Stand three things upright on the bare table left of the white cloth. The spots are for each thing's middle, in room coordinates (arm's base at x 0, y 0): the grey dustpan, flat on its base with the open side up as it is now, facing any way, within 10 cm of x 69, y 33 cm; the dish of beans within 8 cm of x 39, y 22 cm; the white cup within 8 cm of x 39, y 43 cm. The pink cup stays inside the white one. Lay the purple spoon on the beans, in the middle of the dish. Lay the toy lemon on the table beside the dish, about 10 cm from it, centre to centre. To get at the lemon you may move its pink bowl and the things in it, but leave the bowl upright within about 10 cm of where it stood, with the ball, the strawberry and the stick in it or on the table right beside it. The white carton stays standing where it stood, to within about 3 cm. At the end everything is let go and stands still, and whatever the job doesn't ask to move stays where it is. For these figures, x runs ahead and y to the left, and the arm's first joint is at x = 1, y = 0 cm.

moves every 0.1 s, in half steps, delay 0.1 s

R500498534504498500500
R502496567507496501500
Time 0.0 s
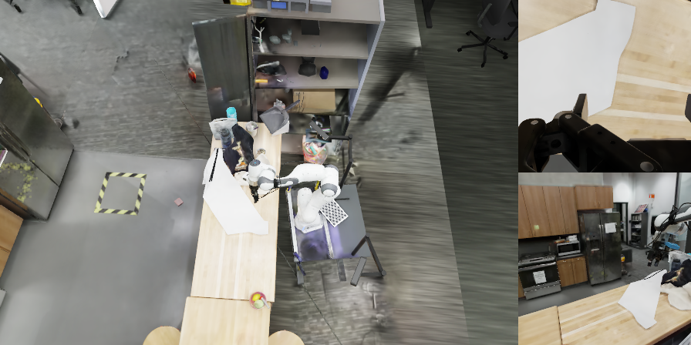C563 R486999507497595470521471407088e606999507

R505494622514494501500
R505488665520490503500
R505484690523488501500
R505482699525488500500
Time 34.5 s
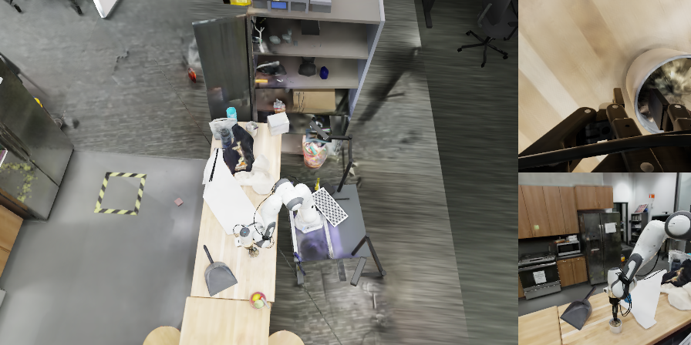C563 R476999438506600495581492442030e541999484

R510496506
R508494507
R504492507
R503490505
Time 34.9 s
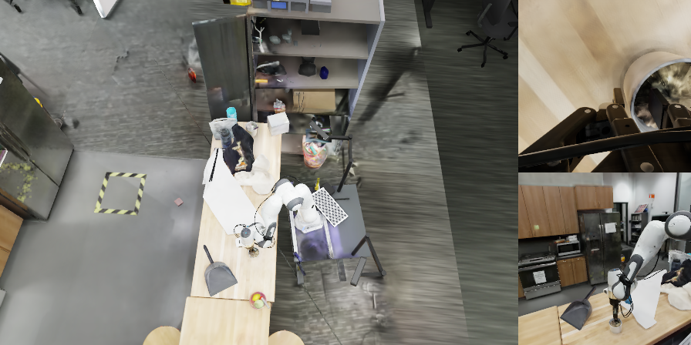C563 R478999438506600495581493442030e541999484

R500492504
R501494502
hold
hold
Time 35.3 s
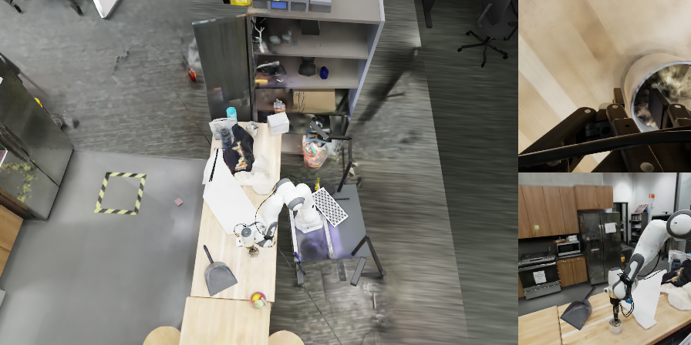C563 R477999439505600496581493442030e543999484

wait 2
R500468500
R500436500
R500398516499504498500
R498370530497506499500
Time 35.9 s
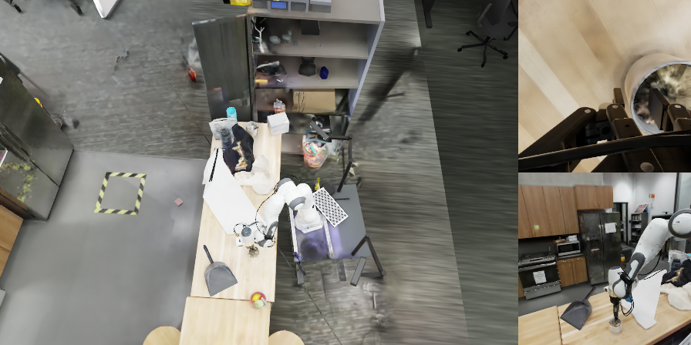C563 R477999440505600497581494442030e548999486

R497368574495512503500
R495378616493516508500
R498400656492520511500
R500416677492522511500
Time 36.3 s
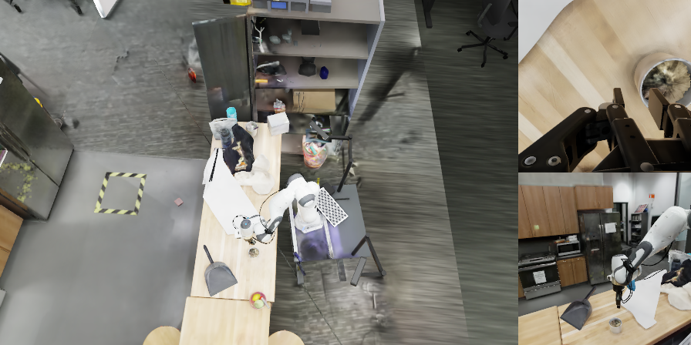C563 R474999453500600495576497435030e564999490

R502424681491524512500
R501428679491524512500
R501428674489524513500
R499428671489524513500
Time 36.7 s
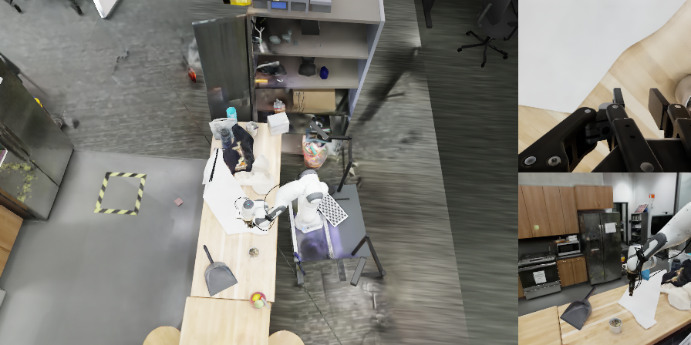C563 R472999481493600494565500424030e579999494

R499432671490524515500
R499436671490524515500
R503442674491522514500
R503446675493522513500
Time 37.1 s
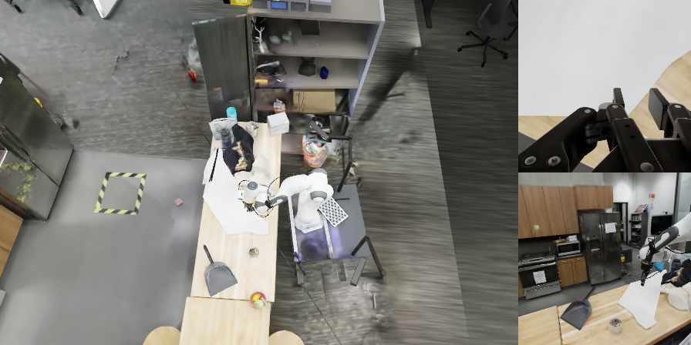C563 R472999508484598492553502415030e588999497

R504450680493520513500
R503452682495520512500
R504456689495518512500
R505460690497518511500
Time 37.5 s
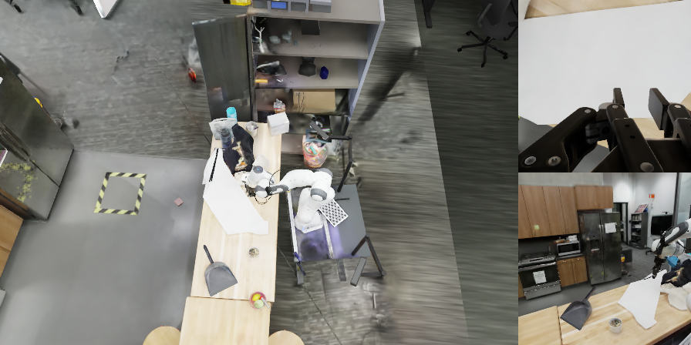C563 R474999535475597492541503409030e591999498

R508468693497518511500
R507476694498518508500e444494539
R508486696498516508500
R509492697498516508500
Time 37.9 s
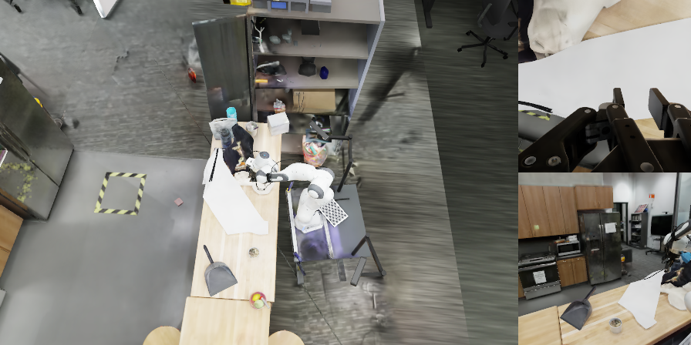C563 R478999563468595495529505405030e589999502

R507496698498514508500
R508498700499514507500
R510500704501514506500
R510500708501514506500
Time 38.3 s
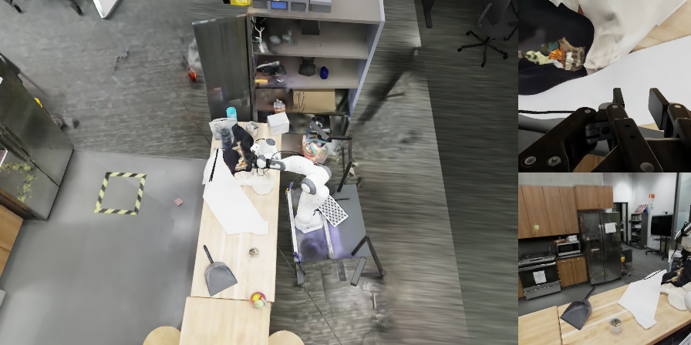C563 R483999590462593497519505402030e581999508

R511502710502514508500
R511502714504514507500
R513504718505514504500
R514506720505512504500
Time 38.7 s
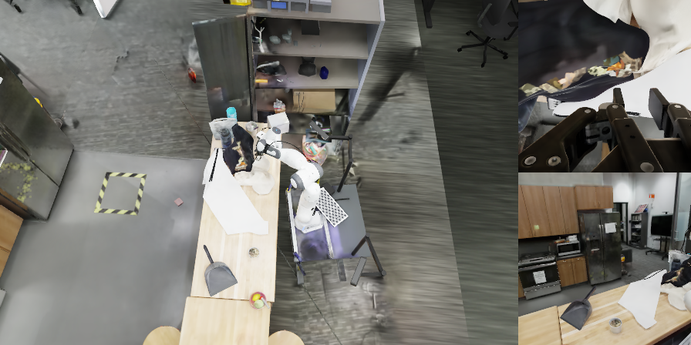C563 R488999618456590501507505400030e566999516

R503514721505512504500
R494522721505510504500
R475532716506508503500
R459542706505506502500
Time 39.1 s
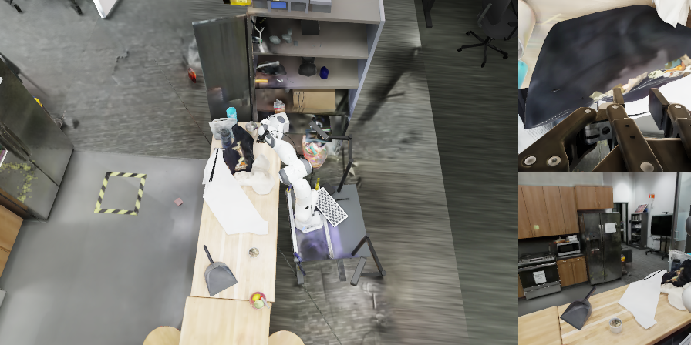C563 R492999646453588507496506400030e550999528

R441554698504504503500
R428562691503504505500
R427576669
R429586647500502504500
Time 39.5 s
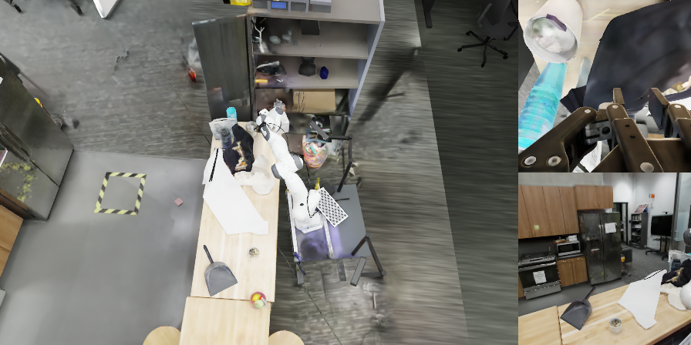C563 R487999670452587512491509401030e540999545

R434598613
R438604588
R442608565
R446608552
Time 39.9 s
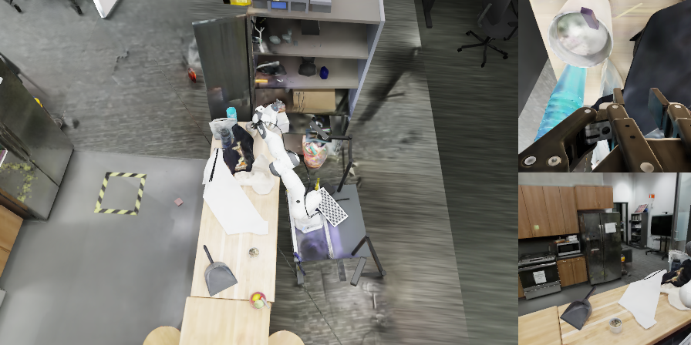C563 R480999682453588512490509401030e537999557

R452604542499498507500
R457598539499500507500
R468574533502500508500
R478548530502500508500
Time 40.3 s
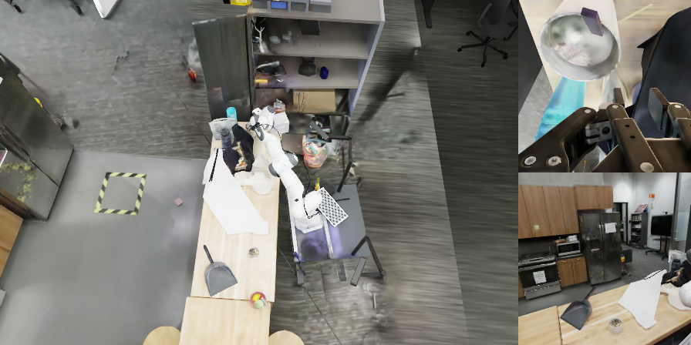C563 R475999685454588511491508401030e536999562

R484530525502500508500
R486518521500500509500
R490516519500500509500
R491520516500500509500
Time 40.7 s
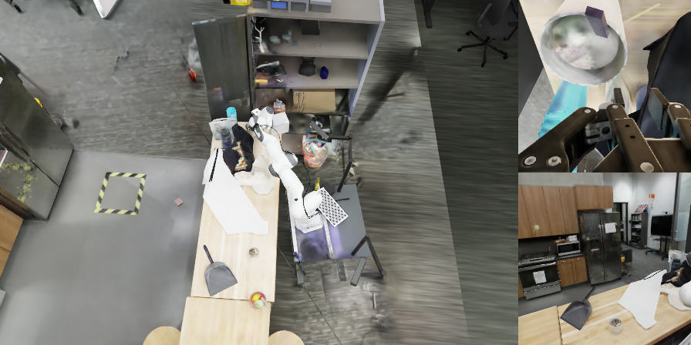C563 R474999686454588512491509401030e537999564

R493522513499500507500
R491514509
R491502505
R490494503
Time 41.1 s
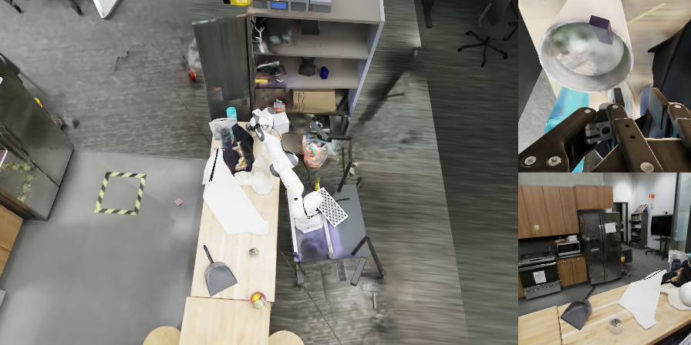C563 R474999688451587511490507401030e538999565

R493490499
R497492499
R503498496
R505502497
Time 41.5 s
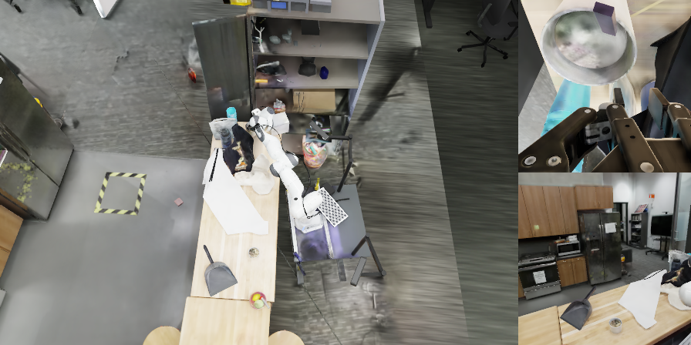C563 R472999688451586512490508401030e538999566

R505502497
R505502497
R505502497
R505502497
R504502495
R503500496
R503498496
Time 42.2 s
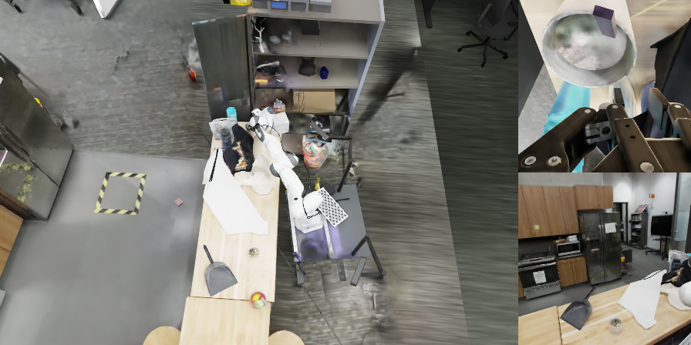C563 R473999688451586512490508401030e538999566

R501496497
R501496497
R501496497
R501496497
R499496498
hold
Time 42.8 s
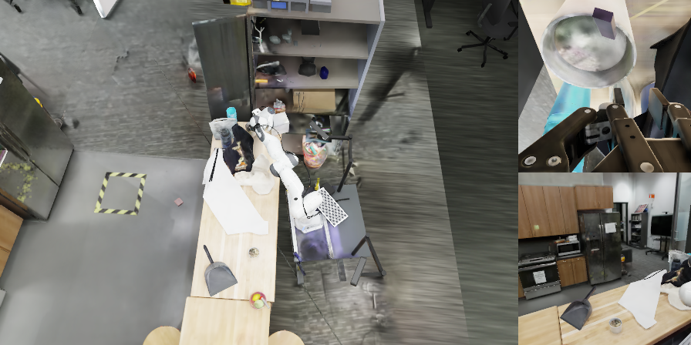C563 R473999688451586512490508401030e538999566

hold
hold
hold
hold
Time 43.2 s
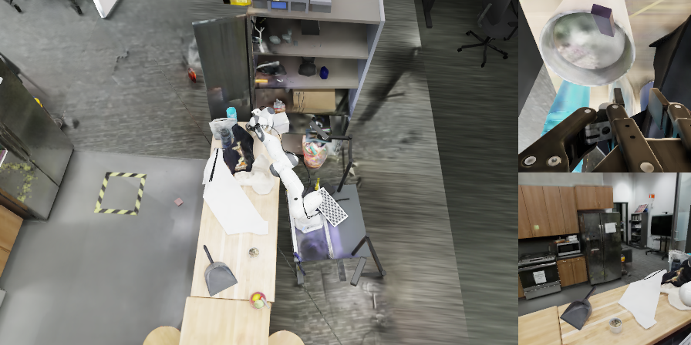C563 R473999688451586512490508401030e538999565

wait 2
R504520503502504499500
R507540505502508499500
R506548506500510500500
R502546504500508500500
R496536505
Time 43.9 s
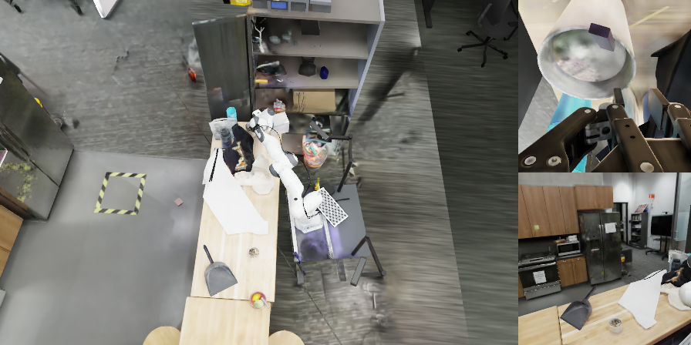C563 R475999688452587513487508401030e537999565

R492532506
R490532507
R491534509
R491536509
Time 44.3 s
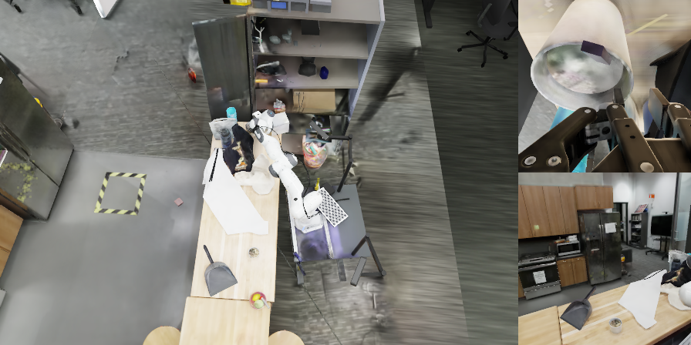C563 R475999688453587513486507401030e536999565

R491538509
R490530510
R490520510
R491512512503502505500
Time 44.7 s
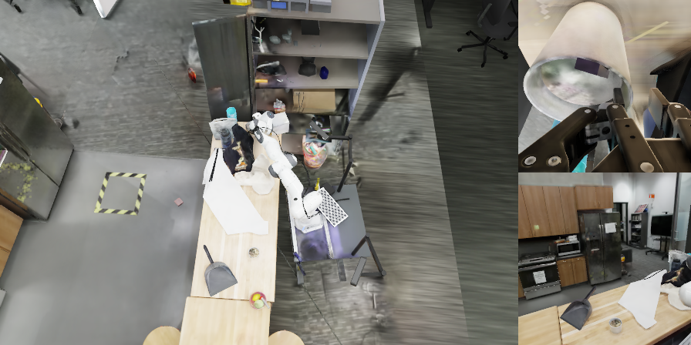C563 R475999687454588513486507401030e536999565

R491508512503502505500
R490506510503502505470
R490504510503502505470
R491504509501500506474
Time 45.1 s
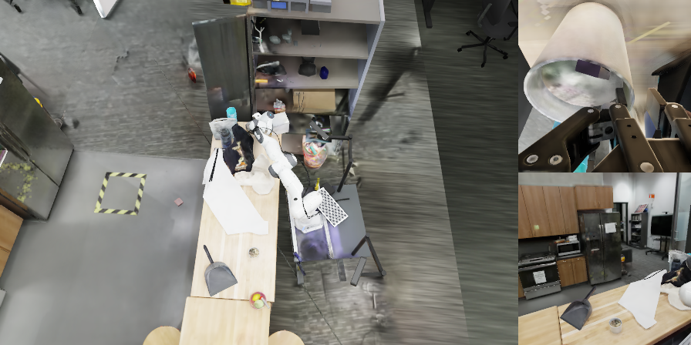C563 R474999688453587514486508401016e536999565

R493504508502500504484
R495504507500500504494
R495504507501500502494
R494504506501500502494
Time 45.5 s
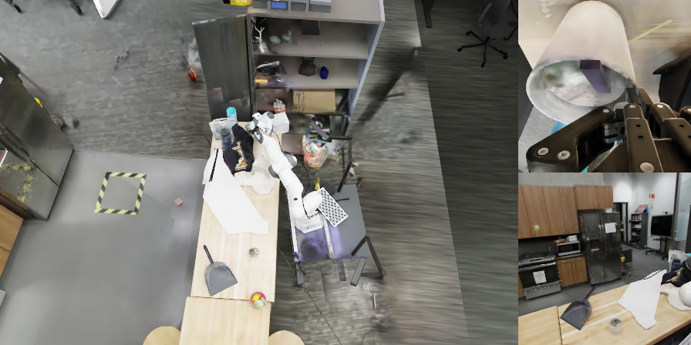C563 R474999688453587514485508401006e536999565

R494504506
R494504506
R496504505
R497504504
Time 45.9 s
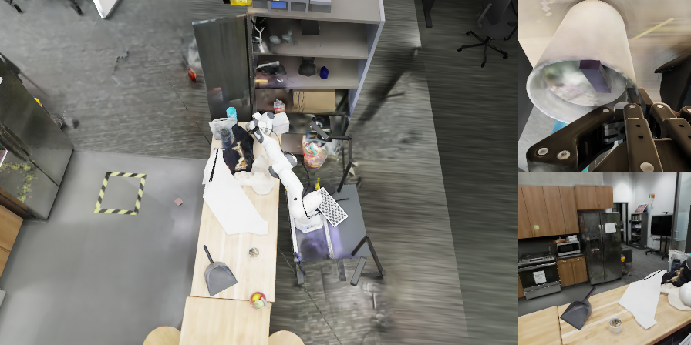C563 R474999689452587514485508401006e536999565

R499504503
hold
hold
hold
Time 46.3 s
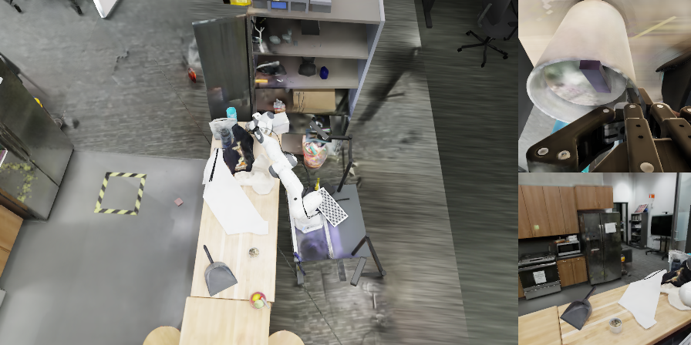C563 R474999689452586515486509401006e537999566

R502504499
R502504499
R506476499
R511448499
R520416496
R530384493
R551340481
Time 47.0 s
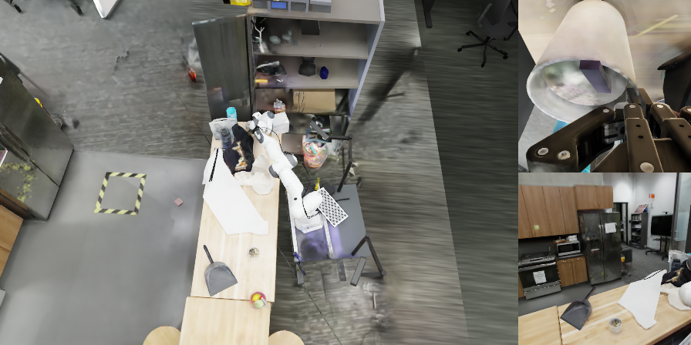C563 R474999690451586516485510402006e537999565

R571310467
R586294445495498498494
R591288424492496498494
R578312374492486498494
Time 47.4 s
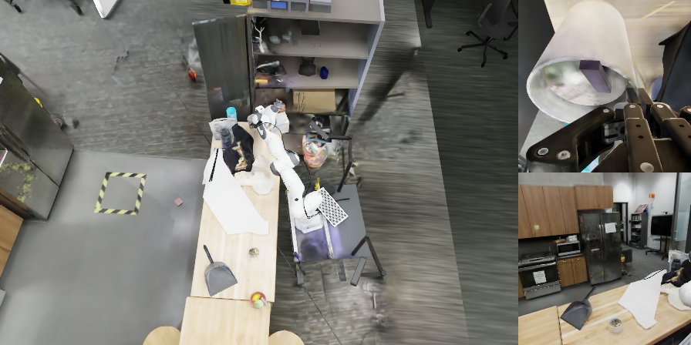C563 R482999690451585517486511402006e540999561

R560336329492478498494
R528390278492468498494
R504432241492460498494
R488468216491454500494
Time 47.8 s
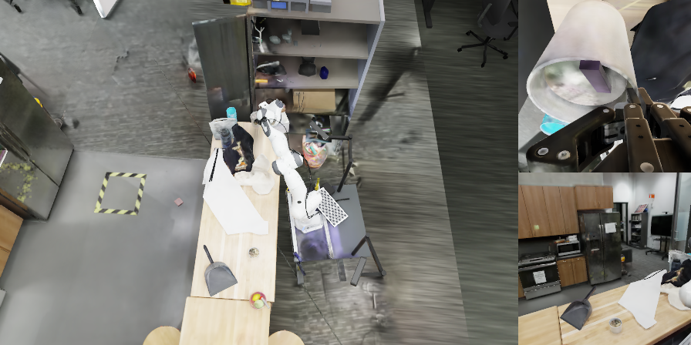C563 R486999672451586511498512401006e543999548

R486486208494452501494
R490494208494452501494
R494492210495450503494
R495490212496450505494
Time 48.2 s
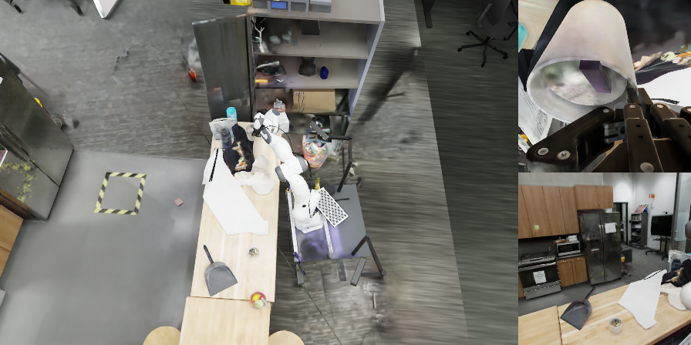C563 R480999638452588498521509403006e550999529

R495486216496450505494
R501488218498450505494
R504488221498448505494
R512494223500448504494
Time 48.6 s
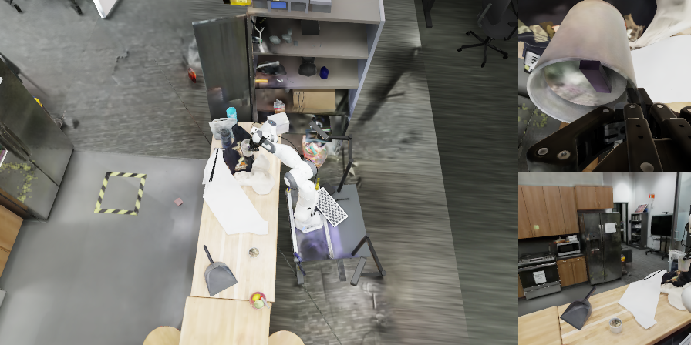C563 R474999603453587484544507410006e564999514

R519496227500448504494
R526502232502446504494
R530504234502446504494
R537508239502446504494
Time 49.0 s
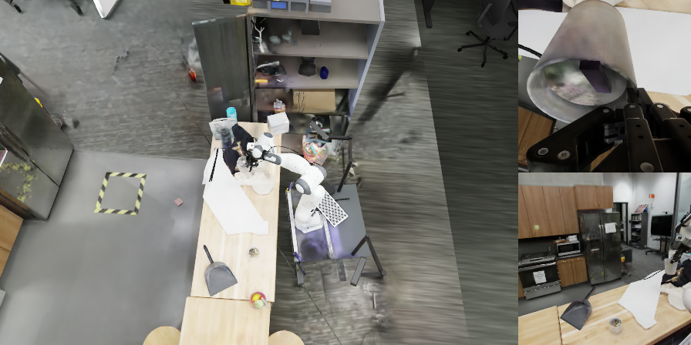C563 R472999568459587472565507424006e579999504

R543512243502446504494
R551516248502446504494
R557518251502446504494
R565522254502446504494
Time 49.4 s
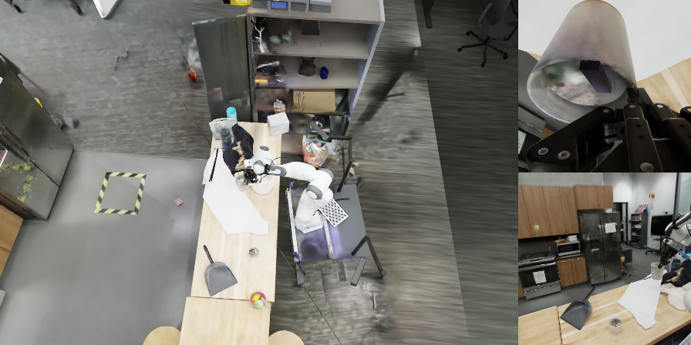C563 R473999532467586462582506443006e592999498

R570524258502444504494
R576526261500444504494
R578528265498446505494e599536519
R579528267498446505494
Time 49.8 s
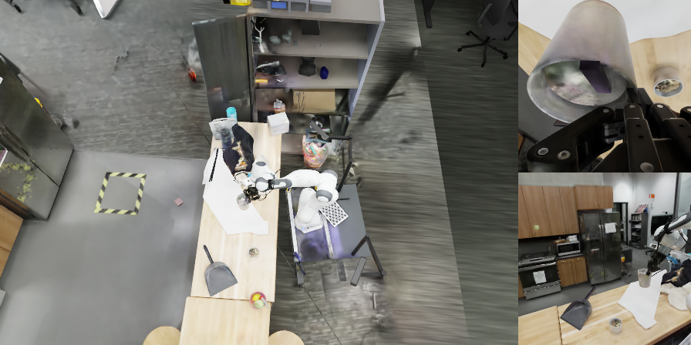C563 R478999498479587456595506468006e601999497

R579530271497448506494
R580532273497448506494
R581534279497448504494
R579536283497448504494
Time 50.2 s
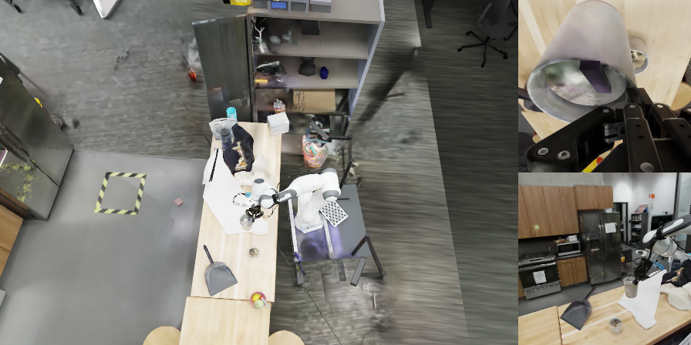C563 R486999464491587451600507494006e604999500

R577536288496448502494
R571540289498446501494
R565542292497446499494
R556554304497452499494
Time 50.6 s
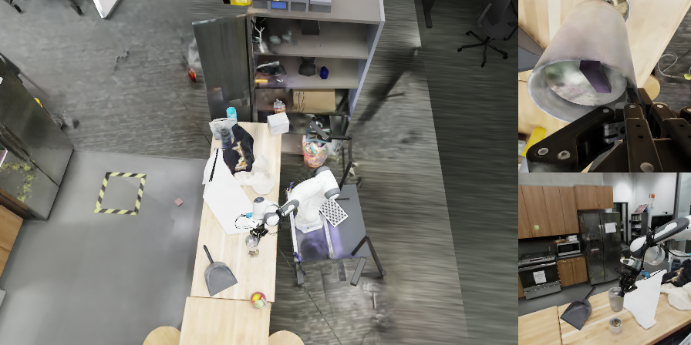C563 R496999432502587450597509521006e597999500

R547566318499458498494
R538590350499470498494
R533608376498478496494
R528622403498488496494
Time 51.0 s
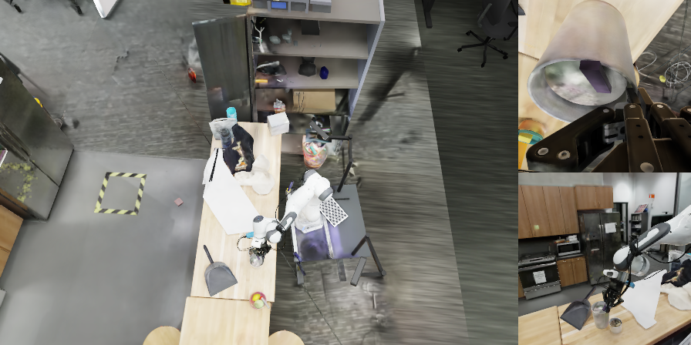C563 R503999406511587451593509537006e581999493

R525628420499492498494
R521608441
R517586457
R511558474
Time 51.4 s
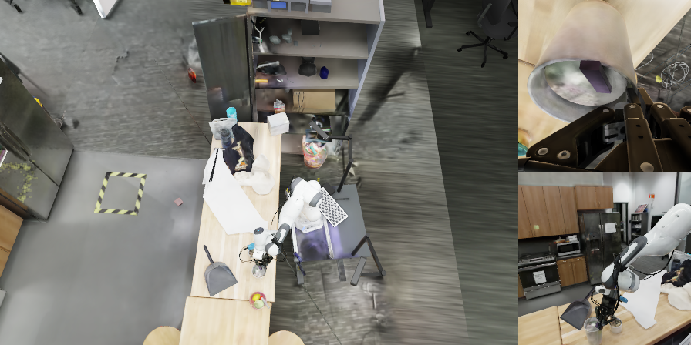C563 R505999396513586451592508539006e565999483

R507538487
R507528496
R509524500
R513514502
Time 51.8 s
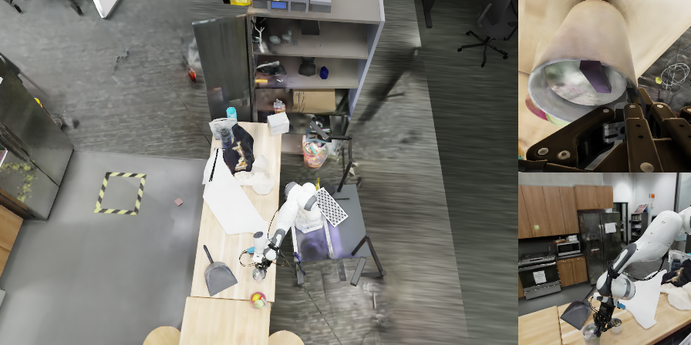C563 R505999394514586451592508539006e558999479

R513506502
R514502506
R514500509
R514498509501498502526
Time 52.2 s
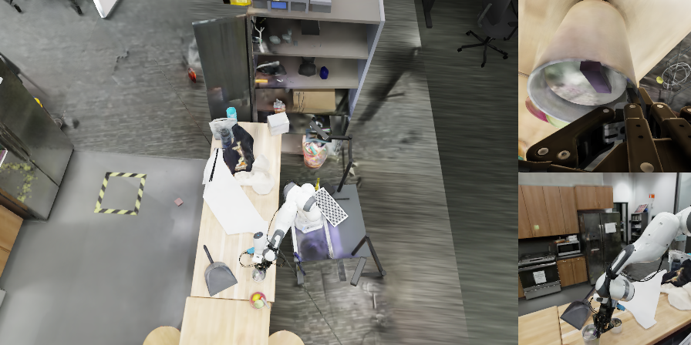C563 R505999393513586451592508539006e557999478

R514498509501498502526
R514498509501498502524
R515498510501498502515
R515498510501498502506
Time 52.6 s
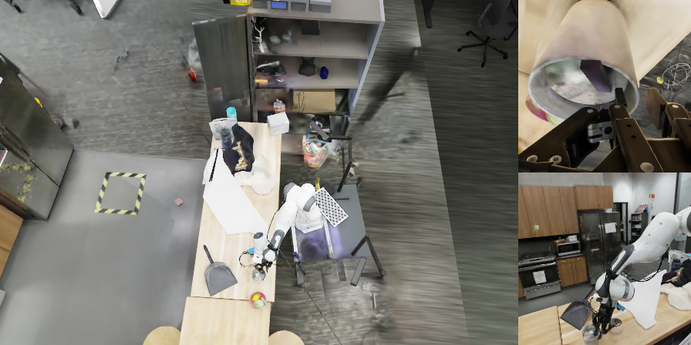C563 R505999393513586450592509539032e557999478

R513498511
R512498514
R508498514
R504496512
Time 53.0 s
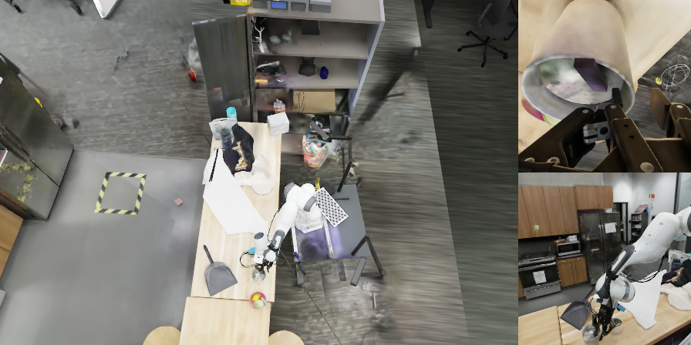C563 R506999393513586451591509540032e558999478

R502494508
R501496502
hold
hold
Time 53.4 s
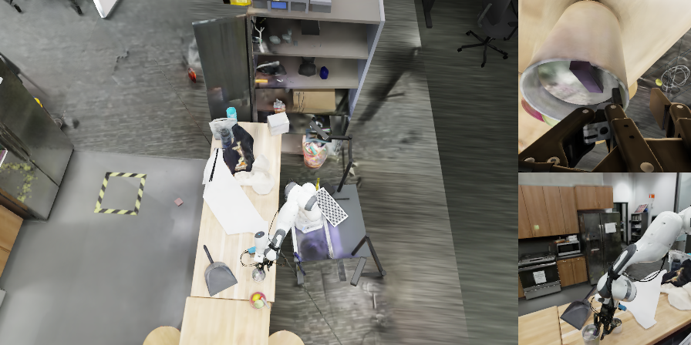C563 R506999394512586451591509540032e559999479

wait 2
R499476498
R499452498
R498438496507498501500
R496432497514498501500
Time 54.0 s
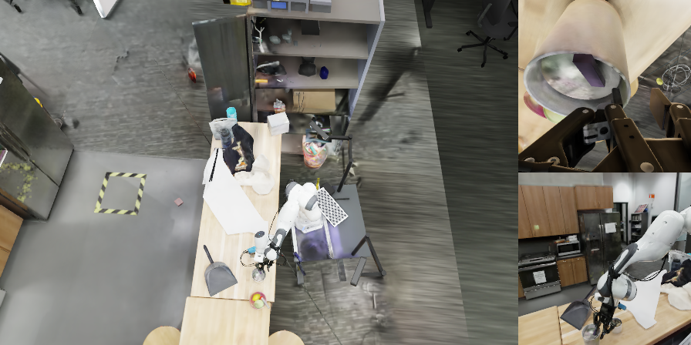C563 R506999394512586451591510540032e561999480

R492444498523496506500
R489460497529496507500
R487480493534496509500
R484494488536496508500
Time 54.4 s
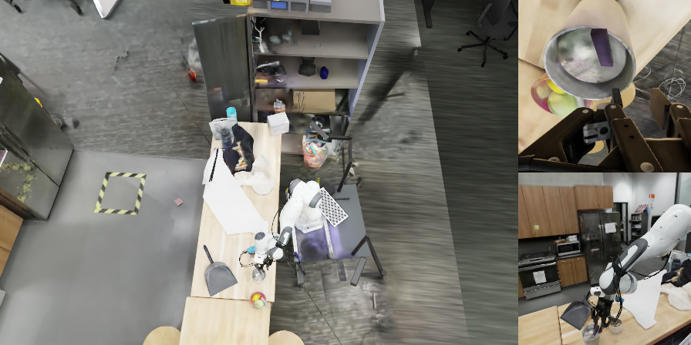C563 R504999394509592462589510544032e566999483

R481502485540496510500
R474506482542496511500
R469510480542496511500
R465514478542498511500
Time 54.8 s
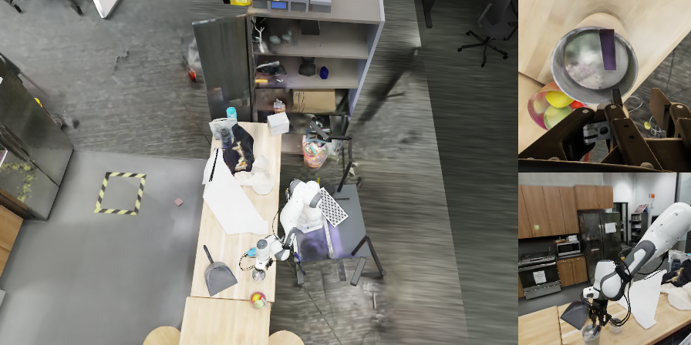C563 R503999393503598481587507549032e564999481

R463514477542498511500
R463516474542498511500
R466514475538498511500
R467514477533500510500
